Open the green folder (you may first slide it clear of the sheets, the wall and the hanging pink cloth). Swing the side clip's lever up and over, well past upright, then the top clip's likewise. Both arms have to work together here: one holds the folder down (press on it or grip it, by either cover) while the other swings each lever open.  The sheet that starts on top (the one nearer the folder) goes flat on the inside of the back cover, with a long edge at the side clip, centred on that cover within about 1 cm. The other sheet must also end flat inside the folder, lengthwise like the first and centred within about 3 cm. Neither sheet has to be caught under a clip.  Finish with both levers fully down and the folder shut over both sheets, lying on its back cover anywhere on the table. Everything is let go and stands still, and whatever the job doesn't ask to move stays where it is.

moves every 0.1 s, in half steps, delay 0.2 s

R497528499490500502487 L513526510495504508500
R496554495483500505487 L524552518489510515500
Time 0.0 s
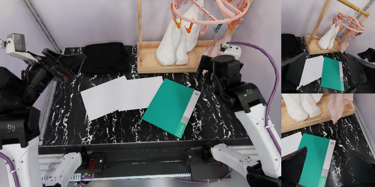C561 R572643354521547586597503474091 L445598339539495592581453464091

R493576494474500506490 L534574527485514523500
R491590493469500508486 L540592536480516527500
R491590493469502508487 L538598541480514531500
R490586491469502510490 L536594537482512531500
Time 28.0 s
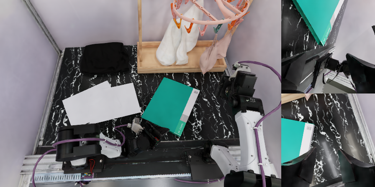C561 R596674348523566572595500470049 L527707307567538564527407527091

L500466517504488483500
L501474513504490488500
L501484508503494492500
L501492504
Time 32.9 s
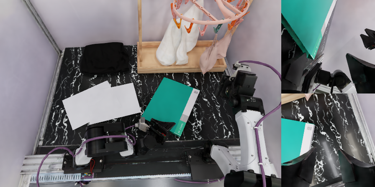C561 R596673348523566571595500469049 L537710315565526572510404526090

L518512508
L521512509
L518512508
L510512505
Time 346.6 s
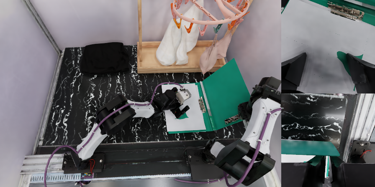C561 R615684317538592505510501400006 L557720352581546537541500409091

R479488485499506492494 L516522492496498506500
R479492485500506494494 L516522492496500506500
R480494486500506494494 L516522492498500505500
R478494487499504492494 L518522491498498505500
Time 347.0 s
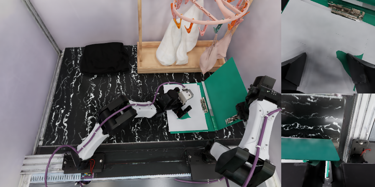C561 R613682317543590505509501400006 L560720353581546537541500409091

R480496486499504492494 L513522490
R484500487 L509522490498498505500
R486504486 L506524489498500505500
R489506487 L505524490498500505500
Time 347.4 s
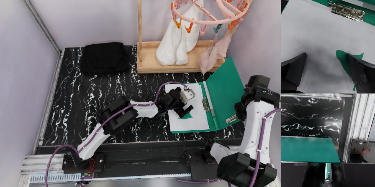C561 R611680317548588505509500400006 L562720353581546537541500409091

R489508487 L505524490498500505500
R489508487 L503524490498500505500
R489508489 L503524490498500505500
R490508491 L503524490498500505500
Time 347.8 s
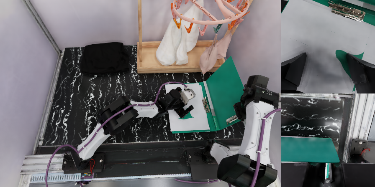C561 R611680316549587504508500400006 L562720353581546537541500409091

R491510493 L502526493498500505500
R492510497 L502526493498498505500
R492510497 L500526494498498507500
R493506498 L500524494498498505500
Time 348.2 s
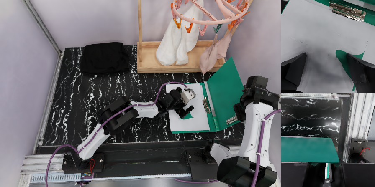C561 R611680315549587504507501400006 L563720352581546536541500409091

R496504500 L500524494498498505500
R496502500 L502522493498500505500
R496502500 L502522493498498505500
R497502499 L502522493498498505500
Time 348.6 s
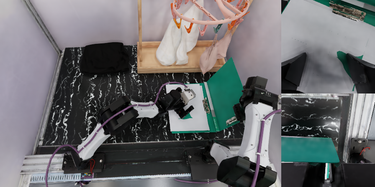C561 R610680315549587503506500400006 L563720352581546536541500409091

L500522494498500505500
L500522494498500505500
L502522493498500505500
L502522493498498505500
L500522494498498505500
R490500502500502500494 L502522495498500505500
R484498502499504496494 L504522494498500505500
R475496501499504492494 L507522495
R472494500500506489494 L509522495
R469496497502508489494 L510522492
R470496495503508486494 L509522490
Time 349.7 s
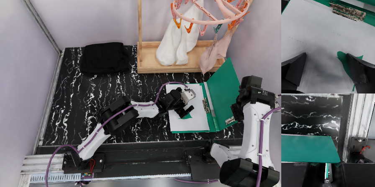C561 R608680316550586503508499400007 L563720353581546537542500409091

R469498493503510486494 L509522490
R469498493503510486494 L509522490
R480498493504510488494 L508522488
R483500494505512490494 L508520488
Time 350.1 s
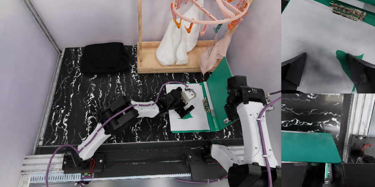C561 R602680316556583504509498400006 L563720353580547537542500409091

R488500496505512490494 L508522488
R487500499505510490494 L508522488
R490500502505508490494 L509520490
R490500502505508490494 L509520490
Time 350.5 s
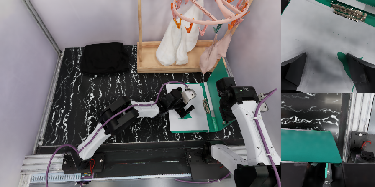C561 R598680315558581503508498400006 L563720353580547537542500409091

R490500502505508490494 L508520488
R488500502505508490494 L508520488
R493500503505506492494 L508520488
R498500505506506493494 L508520488
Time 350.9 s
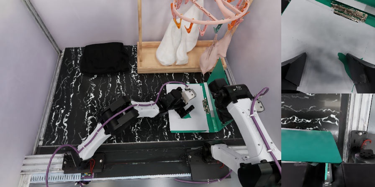C561 R596680314562579502507497400006 L563720353580547537542500409091

R502498506507504495494 L508520488
R503498507507504497494 L508520488
R503498507506504498494 L508520488
R503498507507504497494 L508520488
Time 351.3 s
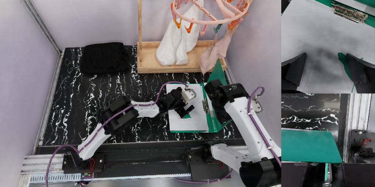C561 R595680314563578502506497400006 L563720353580547537542500409091

R503498507506504498494 L508520488
R503500507506504498494 L508520488
R502498506505504496494 L508520488
R504498505 L508520488
R504498505 L508520488
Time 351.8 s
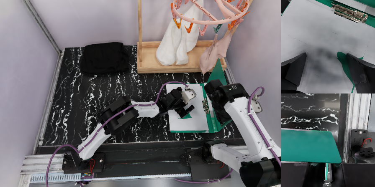C561 R595680314563578502505498400006 L563720353580547537542500409091

R505498507 L508520488
R504498505 L508520488
R504498505 L508520488
R506500504 L513520489
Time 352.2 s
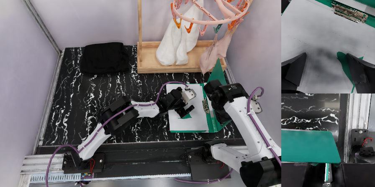C561 R594680314563578502504499400006 L563720353580547537542500409091

R508500503502498495494 L516520487
R510500503501498491494 L523520487499500503500
R514500503500496489494 L527518485
R516502502501494487494 L530520484
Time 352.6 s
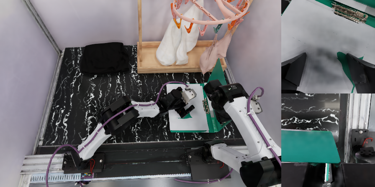C561 R595681314563577502504499400006 L563720353580547537542501409091

R518502502501494487494 L532520483
R513502501500494489494 L526520484
R513502499498494490494 L525520482497498503500
R513502499498494490494 L523520482
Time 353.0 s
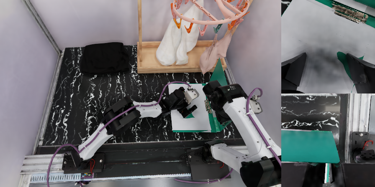C561 R596681314567575503504500400006 L567720353580547538543501410091

R513502499498494490494 L525520482
R513502499498494488494 L525520482
R513502499498494490494 L525520482
R510502498498494490494 L522520481
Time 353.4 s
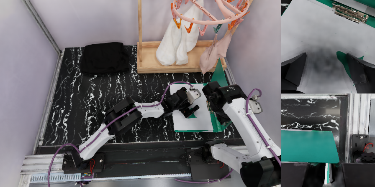C561 R597681315569572503504500400006 L569720353579547539544501410091

R510502498497494493494 L521520481
R507502497498494494494 L514520482
R507500497498494494494 L512520480
R506500498498494494494 L512520480
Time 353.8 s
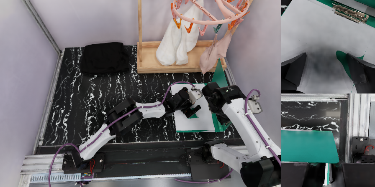C561 R598681315571571504505501400006 L571720353579548540545501410091

R506500498496496495494 L512520480
R506500498496496495494 L512520480
R506500498496496495494 L510520481
R506500498496496495494 L510520481
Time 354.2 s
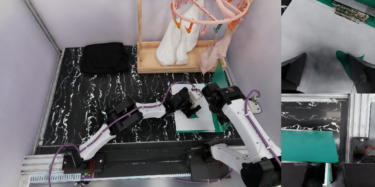C561 R598681315571570505505501400006 L571720353578548540545501411091

L510520481
L510520481
L510520481
L511520483
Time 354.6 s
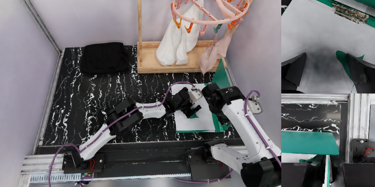C561 R599681315573569505506501400006 L571720353578548540545501411091

L511520483
L510520481
R497502497498498505494 L510520481
R495502498497500510494 L510520481
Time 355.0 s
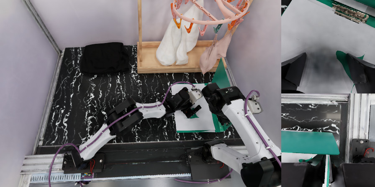C561 R599681315573569505506501400006 L571720353578548540545501411091

R493502498497500514494 L510520481
R490502497498502518494 L510520481
R489502498499502515494 L505508490
R487504499499502515494 L500496496
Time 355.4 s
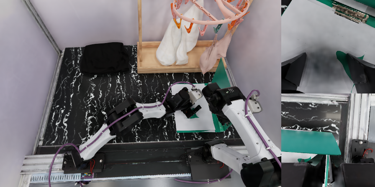C561 R599681315572569506509499400006 L571720353578548540545501411091

R486504497499504515494 L498470494
R486504497501504514494 L496444495
R486504497501506514494 L492402497492500497500
R484504498501506513494 L492360501486498492500
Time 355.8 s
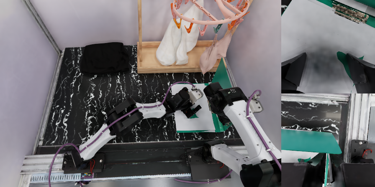C561 R600681315571570506510499400006 L571720353578548540545501411091

R487504499502508512494 L500334506473490476500
R489504500504508509494 L516310513460482458500
R492502501505508507494 L533290524449472434494
R496502501504506505494 L547272531440466418494
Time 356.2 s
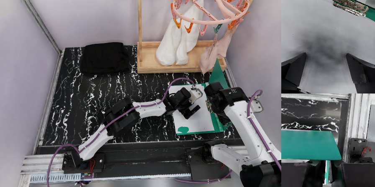C561 R599681314569572506511498401006 L565720350571561535547495412091

R496502501503506503494 L558258533438460406492
R496500501503504503494 L566242532437460400500
R496502501 L572228530439458397495
R497500503 L574212529441458392500
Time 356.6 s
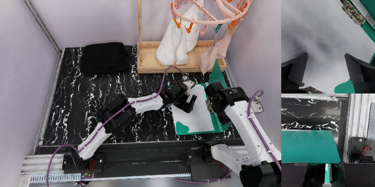C561 R598681314568573505509499400006 L563716351571564530563461433084

R497500503 L575198533444456389494
R497500503 L573188538447456385500
R497500503 L571186539456458386494
R497500503 L568190538461462389500
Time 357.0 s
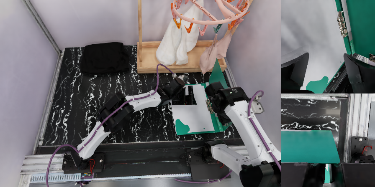C561 R598681314568573505508500400006 L566710351575560527566429475078

L572198530480474394500
L578202523495484399500
L588204522516494404500
L596212514530500407500
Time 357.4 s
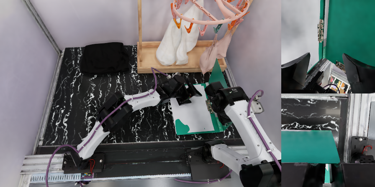C561 R598681314568573505507499400006 L571699354581550531548413513074

L590254506533504420500
L577300494532506434500
L565324490529504443500
L558322495528504446500
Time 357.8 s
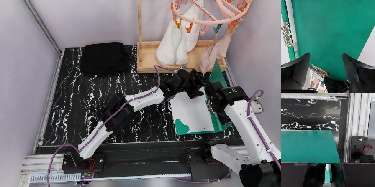C561 R598681314568573504507499400006 L582683357589531534528405514074

L542314499528502446500
L528312495529502448500
L515320494527502453500
L512322493527502453500
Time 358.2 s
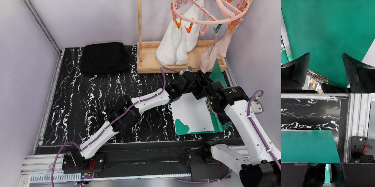C561 R598681314568573504507499400006 L589683357590527533524404513074

L512322493528502455500
L512322493528502455500
L512330491528502455500
L508350493525502460500
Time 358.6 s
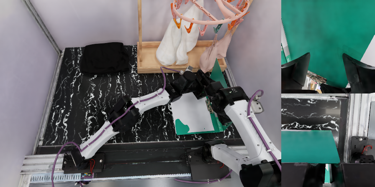C561 R598681314568573504507499400006 L590681357591525534522403513074

L502378495521502466500
L497394497517500472500
L496406500516500475500
L496422500513500478500
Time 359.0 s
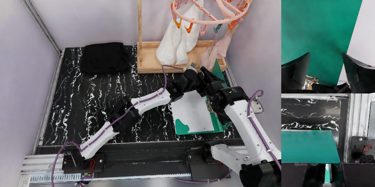C561 R598681314568573504507499400006 L592672356593516534514401508074

L496448501509500486500
L499484503503500492500
L501510504
L501522504
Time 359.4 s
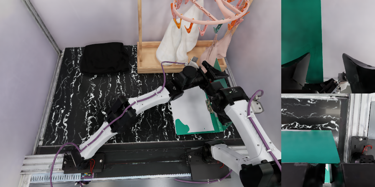C561 R598681314568573504507499400006 L592659356594504535504400501074

L501526504
L501526504
L502526506
L502526506
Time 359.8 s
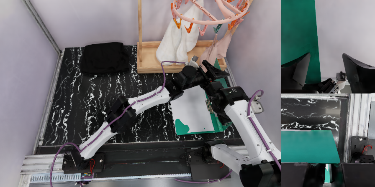C561 R598681314568573504508499400006 L592658356594502535502400501074

L501524504
L501524504
L501524504
R496502501 L501528504
R494502502501500497494 L501532504
R492502501502500495494 L501536504
R489502500502500493494 L501540504
R493500498503502492517 L501538504
R501500497504506494517 L501532504
R507498495503506492515 L501526504
R523490487496502484500 L501524504
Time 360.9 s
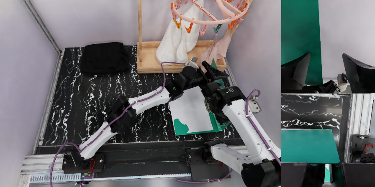C561 R595682316566575507509502400014 L591660356594503535503400502074

R530486482494500479500 L501526504
R533484479491498478500 L501524504
R533484479491496478500 L501520504
R519476484492480484500 L501512502
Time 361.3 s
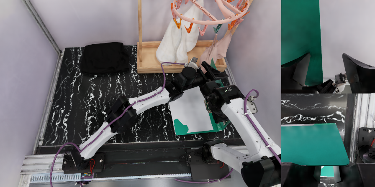C561 R593684317563578507505505400022 L592661356594503535503400502074

R505468492495466491500
R491454504497448497500 L500492500
R482440515496436500500 L500492500
R480422527497430497500 L500490500
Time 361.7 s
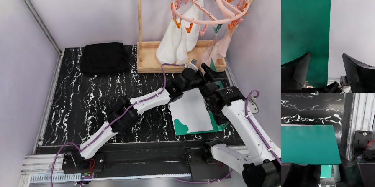C561 R593682315564576510512502401022 L592664356594505535504400502074

R479412534497426497500 L500492500
R481404535500426494500 L500492500
R486396536503426490500 L500492500
R501382540511426483500 L500492500
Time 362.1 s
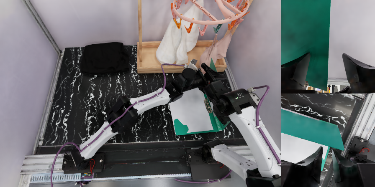C561 R591672317558577527541501409022 L592664356594505535504400502074

R513370544517426478500 L500492500
R527384543521438477512 L500492500
R538398543523448476512 L500492500
R537412546525452475520 L500492500
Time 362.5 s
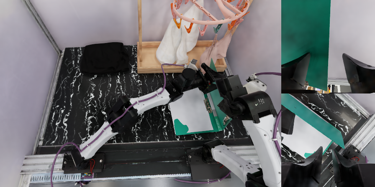C561 R591657321550573547568501426023 L592664356594505535504400502074

R537414550525454477512 L500492500
R520426550525460482509 L500492500
R507436546525468486500 L500492500
R494446541522474489500 L500494500
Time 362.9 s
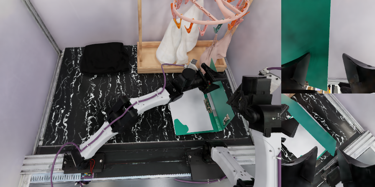C561 R598649321547567558577500437044 L592664356594505535504400502074

R495452536520482492500
R499454530521490494500
R503454529521492494500
R504458526519496495500
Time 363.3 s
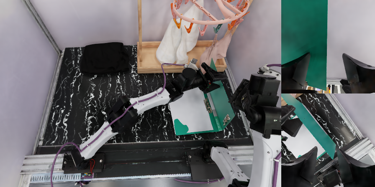C561 R598647324543565563583499445045 L592663356594504535504400502074

R504468520516498496500
R502480512510500498500
R502492506
hold
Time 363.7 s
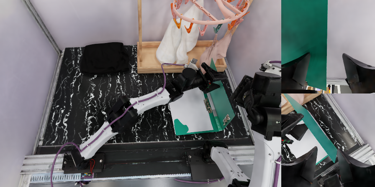C561 R598642327542559569585501448045 L592663356594504535504400502074

hold
hold
hold
hold
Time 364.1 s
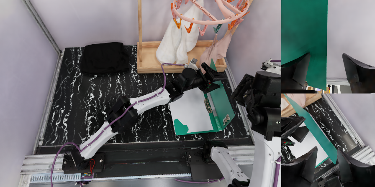C561 R598641327542557570585501448045 L592663356594504535504400502074

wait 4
L487502499498500507500
L474504499496500512500
L454514498492500523500
L436516495489500532500
L419504495490500536500
L412492494492502535500
L408504489492504535500
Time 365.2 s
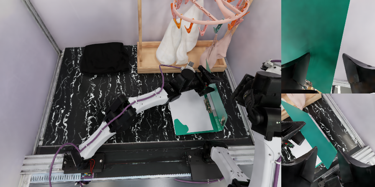C561 R598641327542557570585501448045 L587671356592517535515402509074

L408526484490506536500
L431532482491506527500
L434546480491506527500
L434550479491506527500
